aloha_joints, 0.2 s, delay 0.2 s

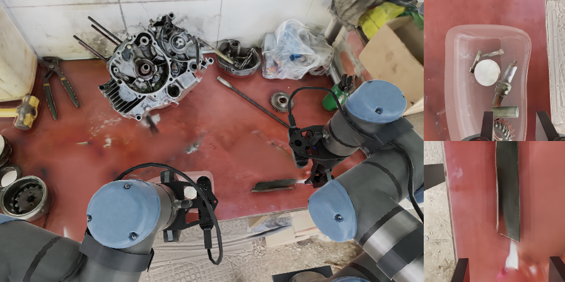R joints -69 -63 -137 -71 90 -67, 304 -332 146, 0 0 -100, 100 -5 0, 55. L joints -118 -67 -137 -47 86 65, 254 -3 176, 24 -22 -94, -96 4 -26, 30. Camera 94 -1 795, 44 -14 -89, -16 -98 8
[-2.059, -1.165, -2.399, -0.821, 1.494, 1.126, 0.35, -1.199, -1.095, -2.388, -1.236, 1.570, -1.168, 0.63]

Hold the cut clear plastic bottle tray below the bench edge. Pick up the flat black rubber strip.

[-2.059, -1.123, -2.329, -0.930, 1.494, 1.126, 0.34, -1.200, -1.067, -2.321, -1.328, 1.572, -1.169, 0.62]
